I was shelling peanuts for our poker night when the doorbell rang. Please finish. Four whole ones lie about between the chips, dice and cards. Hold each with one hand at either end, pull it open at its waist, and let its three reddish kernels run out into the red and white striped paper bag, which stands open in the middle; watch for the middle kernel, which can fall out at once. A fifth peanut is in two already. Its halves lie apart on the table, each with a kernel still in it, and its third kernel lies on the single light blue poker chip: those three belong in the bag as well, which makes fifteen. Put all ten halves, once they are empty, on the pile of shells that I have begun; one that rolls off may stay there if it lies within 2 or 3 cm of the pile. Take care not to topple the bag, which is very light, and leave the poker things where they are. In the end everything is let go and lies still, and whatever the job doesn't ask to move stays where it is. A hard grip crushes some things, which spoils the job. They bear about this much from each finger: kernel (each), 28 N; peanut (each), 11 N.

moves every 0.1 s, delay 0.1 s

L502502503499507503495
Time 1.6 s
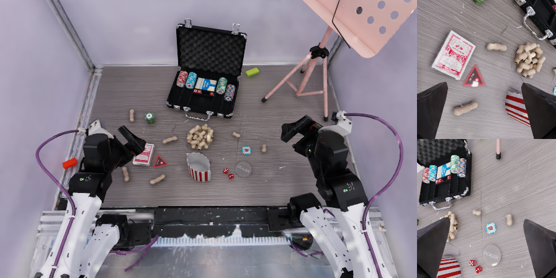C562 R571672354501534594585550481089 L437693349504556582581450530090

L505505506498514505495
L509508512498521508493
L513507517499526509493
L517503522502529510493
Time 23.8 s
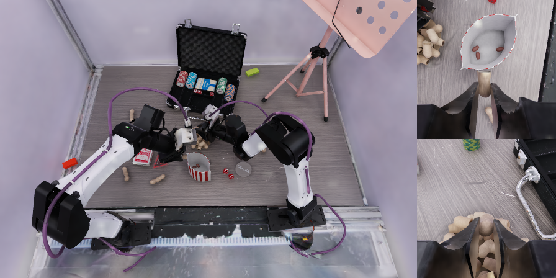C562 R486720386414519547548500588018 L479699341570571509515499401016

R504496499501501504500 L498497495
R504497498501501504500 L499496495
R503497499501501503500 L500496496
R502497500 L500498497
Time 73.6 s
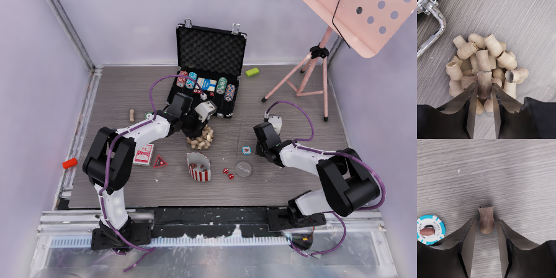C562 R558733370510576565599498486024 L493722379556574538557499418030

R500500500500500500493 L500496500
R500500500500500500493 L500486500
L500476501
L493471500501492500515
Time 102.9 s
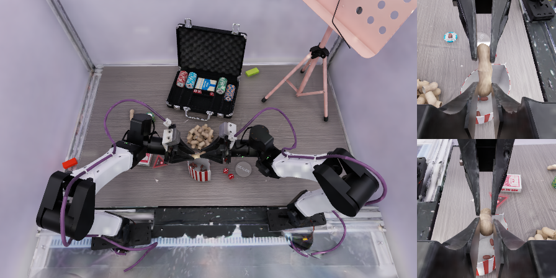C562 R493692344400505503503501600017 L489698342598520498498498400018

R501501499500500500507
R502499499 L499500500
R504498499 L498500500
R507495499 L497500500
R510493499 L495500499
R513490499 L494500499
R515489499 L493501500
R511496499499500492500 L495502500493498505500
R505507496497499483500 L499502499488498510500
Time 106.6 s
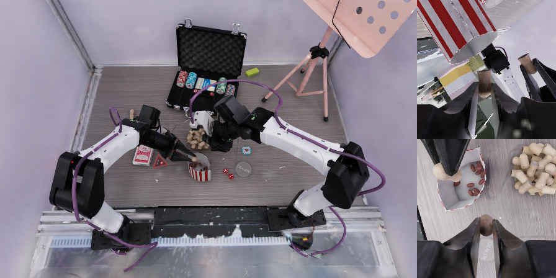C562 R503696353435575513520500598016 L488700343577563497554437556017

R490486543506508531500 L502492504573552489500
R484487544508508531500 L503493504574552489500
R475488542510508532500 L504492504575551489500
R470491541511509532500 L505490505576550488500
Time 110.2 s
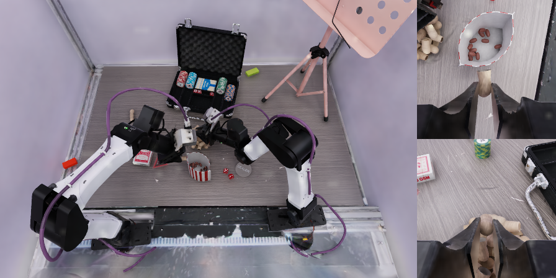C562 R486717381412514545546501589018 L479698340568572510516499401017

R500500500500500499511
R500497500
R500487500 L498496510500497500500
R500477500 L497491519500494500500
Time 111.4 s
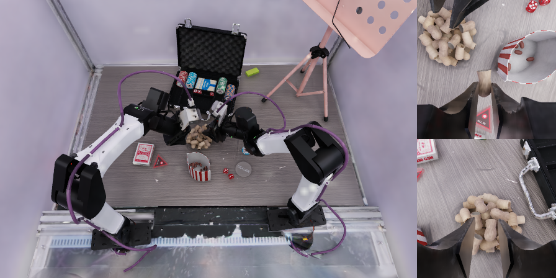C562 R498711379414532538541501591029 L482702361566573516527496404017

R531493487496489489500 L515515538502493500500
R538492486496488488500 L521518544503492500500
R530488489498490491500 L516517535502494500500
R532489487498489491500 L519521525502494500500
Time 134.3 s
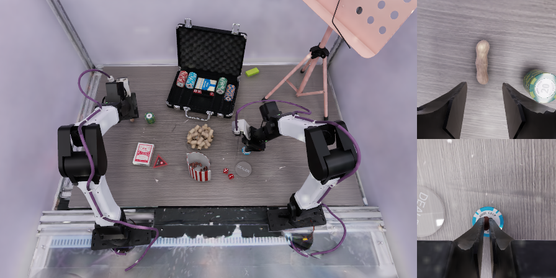C562 R536732366437577503507502600008 L419723403489575565599500516044

R470456485499499496500
R460452477498499494500
R458454472496501493500
R460459469494503491500
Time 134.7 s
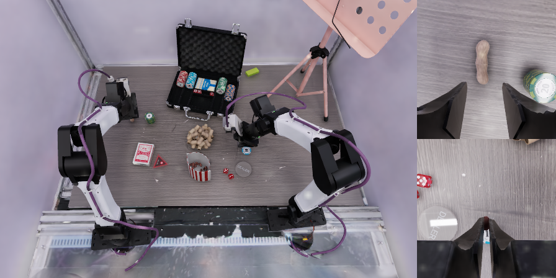C562 R523716363437578504502497600008 L419723403489575565599500516044

R461462469494505490500
R461464470494505489500
R460465471495506489500
R464473473495506490500
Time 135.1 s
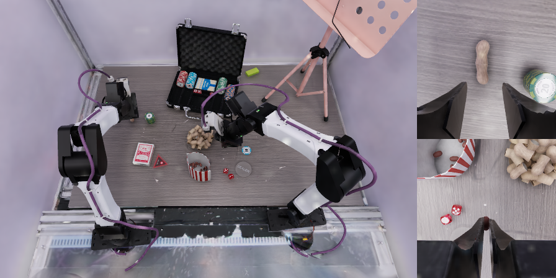C562 R507702355441581503500497600008 L419723403489575565599500516044

R468483476495506489500
R474494478494506488500
R486501486495505489500
R486506488497505491500
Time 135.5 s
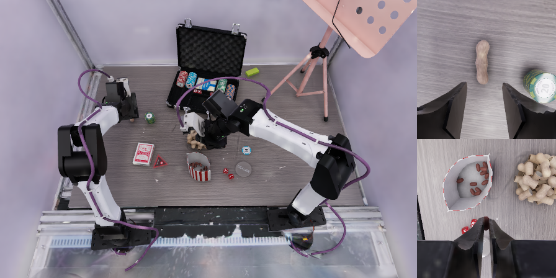C562 R496694349445583502502499600008 L419723403489575565599500516044

R488510489497504491500
R483511489498503492500
R481510490499502493500
R486509492499502494500
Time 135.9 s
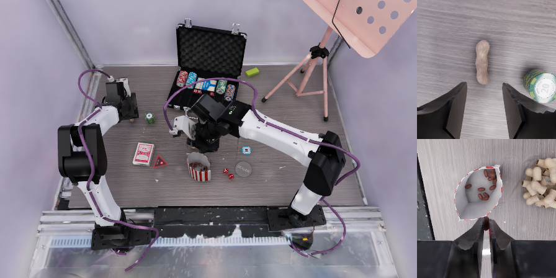C562 R491695345449586502504500600008 L419723403489575565599500516044

R492510495499502494500
R495512498500501495500
R497515499500501495500
R497517498500501495500
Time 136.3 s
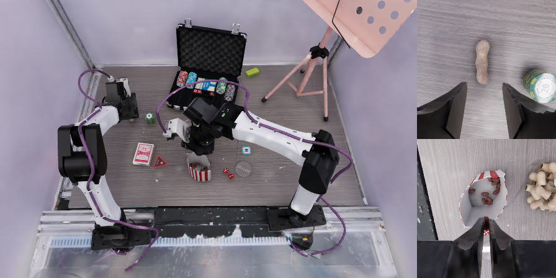C562 R489696345451587502505500600008 L419723403489575565599500516044

R497519498500500494500
R496520498499500494500
R497518498499500495500
R497515499500500496500
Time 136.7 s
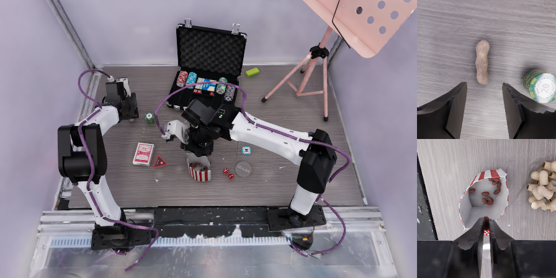C562 R489699344453588502505501600008 L419723403489575565599500516044

R498511499
R498510499
R498510499
R498510499
R498510499
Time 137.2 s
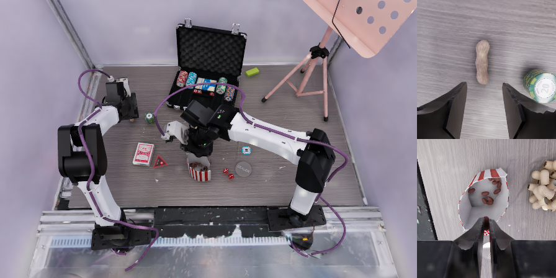C562 R489699344454589502505500600008 L419723403489575565599500516044

R499509499
R500506500
R501503500
hold
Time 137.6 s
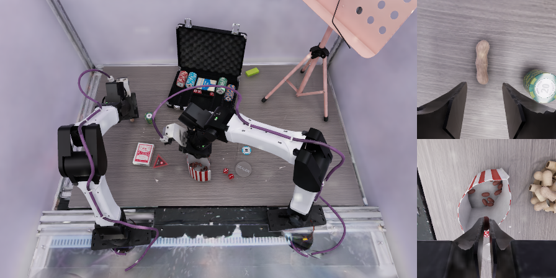C562 R488702344456590502505500600008 L419723403489575565599500516044

hold
hold
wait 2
R500513499
R500528499
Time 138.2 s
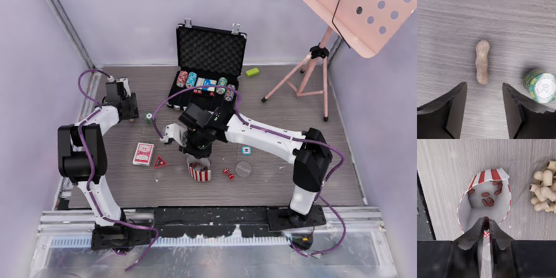C562 R488702344456590502505500600008 L419723403489575565599500516044

R500535499
R497532501
R492517504501500503507
R491508505502500504507
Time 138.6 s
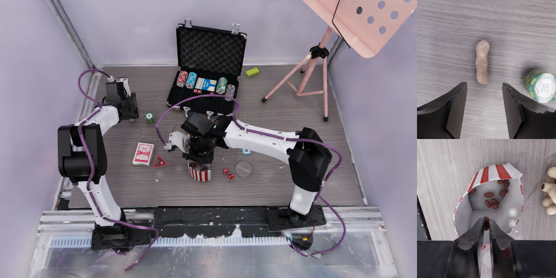C562 R490713343458591501505501600009 L419723403489575565599500516044

R493502504501500503506
R496500502
R498497501
R499496500
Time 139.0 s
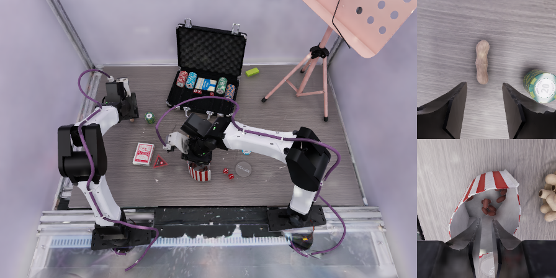C562 R489714344456590502505500600014 L419723403489575565599500516044

R499485500
R499474500
R501453500500500505500
R503436501500500511500
R516445498500501513500
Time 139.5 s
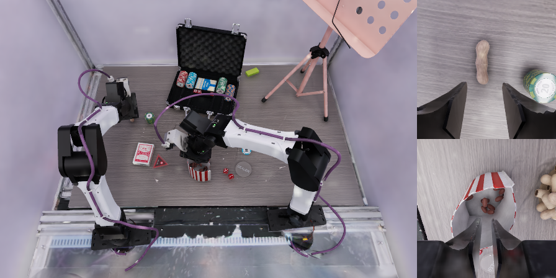C562 R488708344455589503505500600014 L419723403489575565599500516044

R525455496500501513500
R528470496499500512500
R525485495498499509500
R516492496498498507500
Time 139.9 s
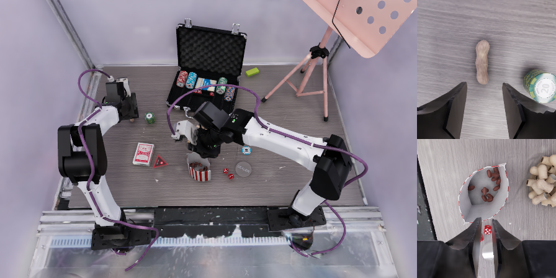C562 R496698343446584504509500600014 L419723403489575565599500516044

R510494498500497508500
R506492499501497509500
R506491500502497510500
R505490501502497511500
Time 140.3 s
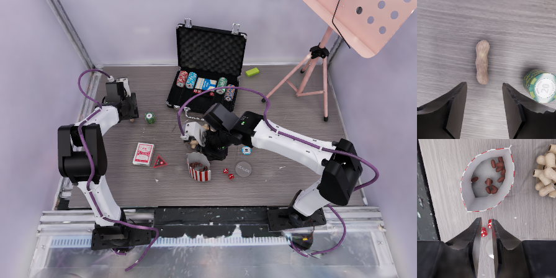C562 R500700342444583503509503600014 L419723403489575565599500516044

R505490501502497511500
R504490501502497511500
R501489501502497510500
R498488501503497508500
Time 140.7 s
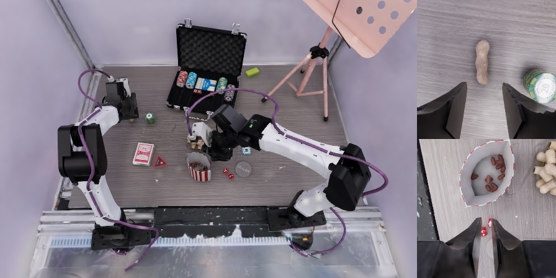C562 R502700342439579503509503600014 L419723403489575565599500516044

R497488501503497507500
R497489501502497505500
R498490501502497505500
R498490500502497505500
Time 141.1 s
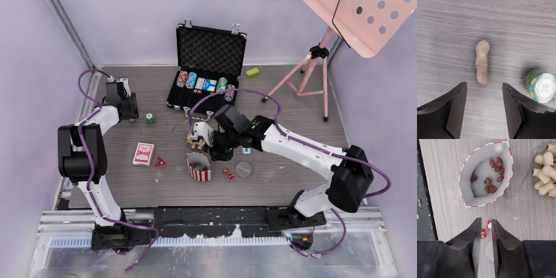C562 R502700342438578503509503600014 L419723403489575565599500516044

R498490500502498504500
R499493500501498503500
R500497500
hold
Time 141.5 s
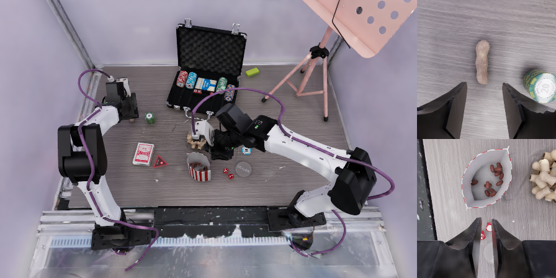C562 R501697342434575503506501600014 L419723403489575565599500516044

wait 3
L500502501
L499505502499501500500
L498508503
L497510504
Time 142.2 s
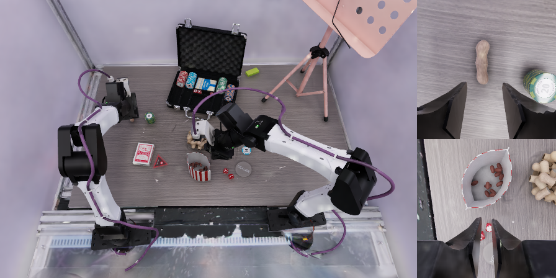C562 R502697342434575503506501600014 L419724403489575565599500516044

L497510505500502501500
L498506506
L498504507502502501495
L498505506502502501495
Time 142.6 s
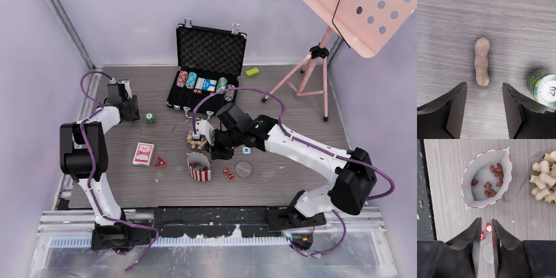C562 R502697342434575503506501600014 L419727403490576564599501515044

L498507505502501500493
L498509504501501500493
L499511503501501500493
L498512501501501500493
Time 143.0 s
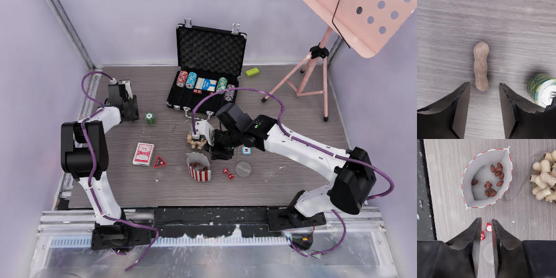C562 R502697342435576503506502600014 L419729404490576564599501515034

L498513500501501500493
L498512499500501500493
L498512497
L499511496
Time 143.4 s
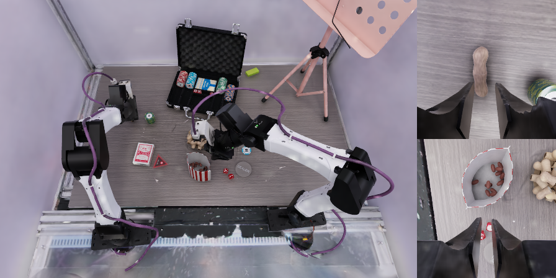C562 R502697342435576502506502600014 L419730405490575566599500515026

L499509496
L499508496
L499508496
L499507496
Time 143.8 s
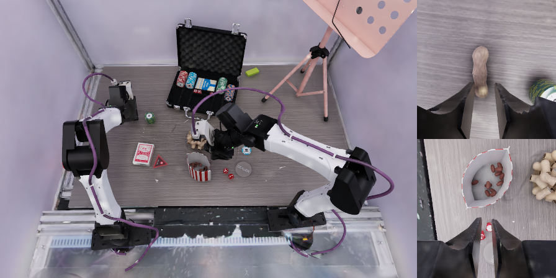C562 R502697342435576503506502600014 L419731405490575565599500514026

L499504498
hold
hold
hold
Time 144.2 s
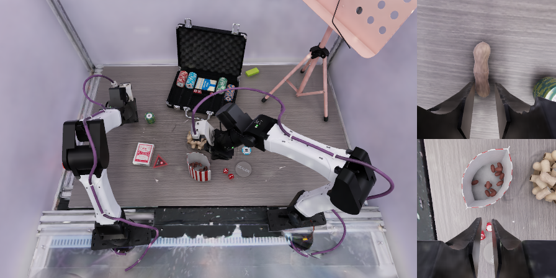C562 R502697342435576503506502600014 L419733404490576565599500514026

hold
R499500501501500505524 L500499500500500500495
R499499501501500509524 L500499500500500500495
R499499500501500514518 L500499500500500500493
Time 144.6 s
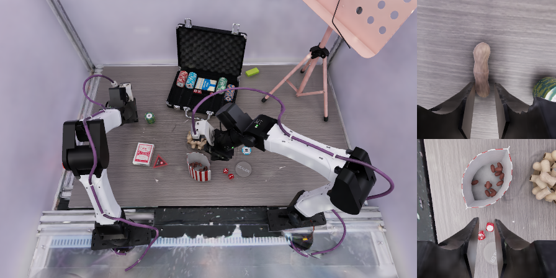C562 R501697343434575503506501600037 L419733404490576565599500514022

R499497498501499517500 L500499500500500500493
R496493497502498520500 L500499500500500500493
R493490498502497521500 L500499500500500500495
R492490498502497521500
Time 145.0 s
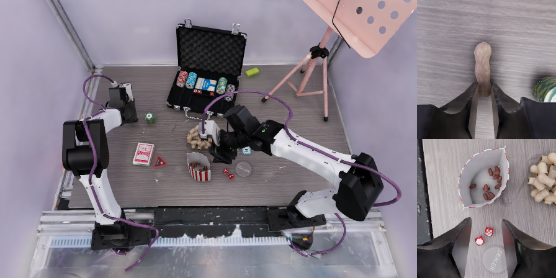C562 R503698343425566504507502600038 L419733404490576565599500514017

R492491497502497521500
R492490497502497521500
R493490496502497522500 L500499500500500500507
R493488497503497522500 L501490499
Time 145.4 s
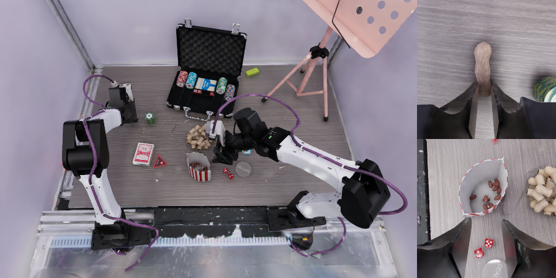C562 R502698344416554505507502600038 L419733404490576565599500514017

R494488497503497522500 L501482499
R493487497503496522500 L506468496503507501500
R494486497503496522500 L510454492506514501500
R494487497503497517500 L510454494507514501500
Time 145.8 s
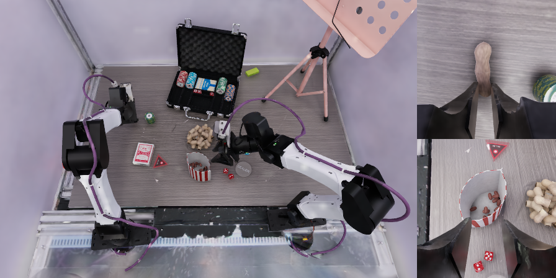C562 R502697344408540505507503600038 L420730403493576565599501510017

R495487496503497517500 L516451489508517500500
R496486496504497517500 L520457484508519500500
R498489495503497515500 L520470481504518500500
R499490495503497515500 L525470477505520499500
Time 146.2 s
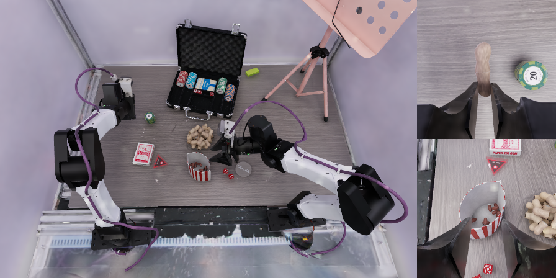C562 R501696344404529505506503600038 L423718400504570571600500495017

R498488496504497516500 L530468477507521499500
R499492495503497514500 L528474477506519499500
R499494495502497515500 L531473476507520498500
R499494496502497515500 L536473476508522498500
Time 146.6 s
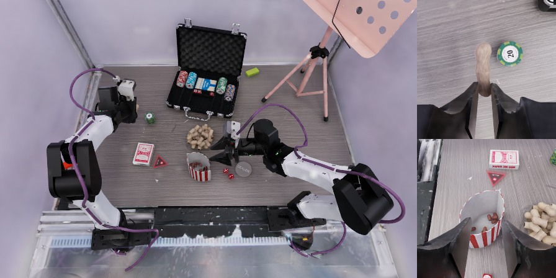C562 R501694344402517505505502600038 L428711395515566574598500479017

R500495495502498513500 L534479477506520498500
R501494495503498510500 L538478474507522497500
R501491495503498508500 L539477474508522496500
R501494495503498505500 L535483474506520496500
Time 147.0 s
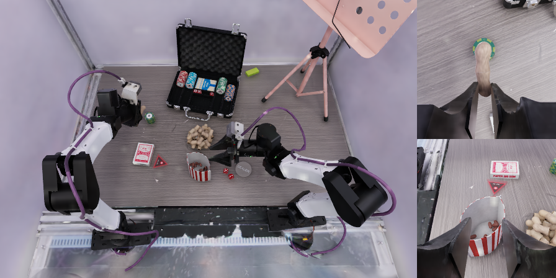C562 R500693344400508504504501600038 L436706388530561573593500462017

R502500495501499503500 L538482473507521496500
R503503494 L540481472508523495500
R503504495 L536485474506520496500
R501502497 L539484472507522495500
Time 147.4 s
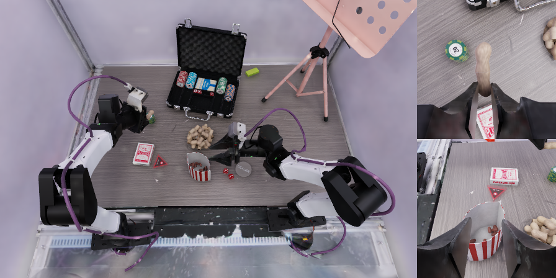C562 R501693343400505503503501600038 L445703380545556569584499446017

L540483471507523494500
L536488472506520495500
L538486470506522494500
L540486469506523493500
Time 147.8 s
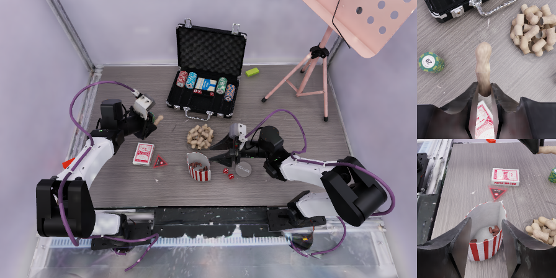C562 R501692343400504503503500600038 L453700373558551563574499433017

L536488472506520494500
L538489469505522493500
L539488467506523492500
L535488472506520493500
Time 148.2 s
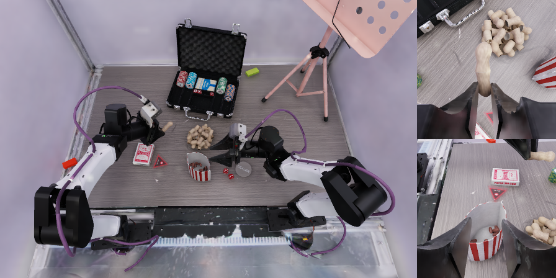C562 R501692343400504503503500600038 L462699366571546553561498421017

L537489469506521492500
L539488468506522491500
L534489471505520492500
L536490469505522491500
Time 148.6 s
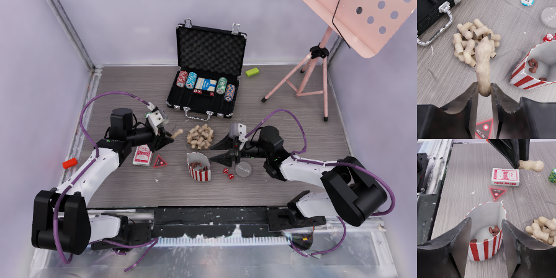C562 R501692343400504503503500600038 L472698358582540541545497411017

L535490469505521491500
L533492470504520492500
L530493471504520492500
L525493476504518492500
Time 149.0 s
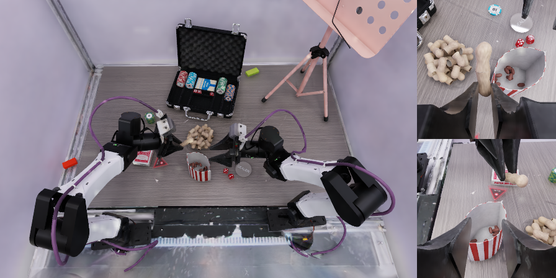C562 R501692343400504503503500600038 L480697351590534527530497405017

L522496478503516493500
L520499480501515494500
L517501482500513495500
L512501486500510496500
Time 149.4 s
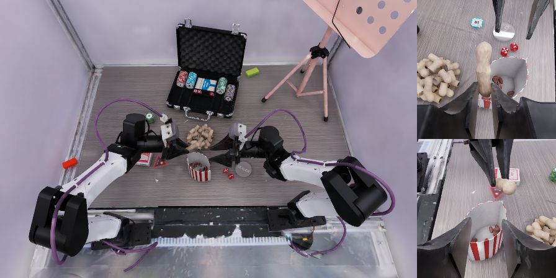C562 R501693343400505503503501600038 L485696347594528517518499402017

L510502487500510496500
L510504487500512495500
L510507486499514495500
L510508486499516494500
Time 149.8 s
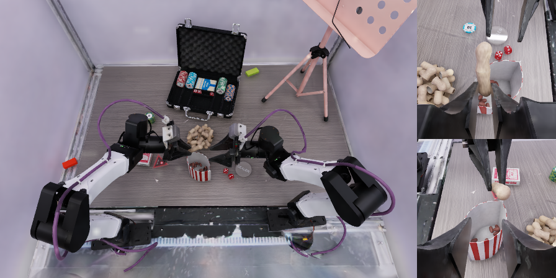C562 R501693343400505503503501600038 L487698346596526511512499401017

L509504486499515494500
L508500489500511495500
L506495492501508496500
L505493494501506497500
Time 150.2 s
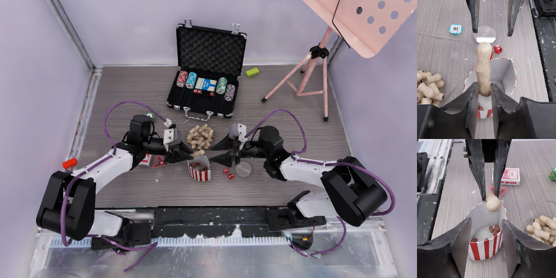C562 R501693343400505503503501600038 L488700344597523503503497400017

L504493495501505497500
L504494495500504498500
L504494495500504498500
L503495496500503498500
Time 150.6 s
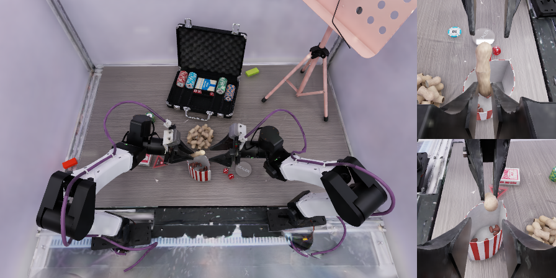C562 R501693343400505503503501600038 L488700343598522501501498400017

L503495497
L502497498
L501498500
hold
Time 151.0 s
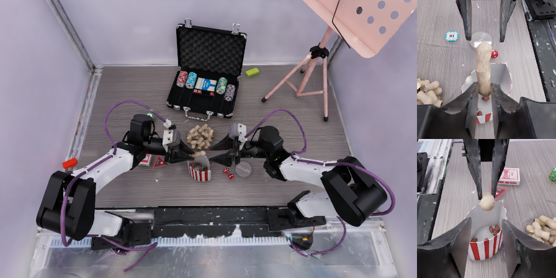C562 R501693343400505503503501600038 L489699342598520499499499400017

hold
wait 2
R497500500500500500495
R494499500500500500495
R492499501500500500493
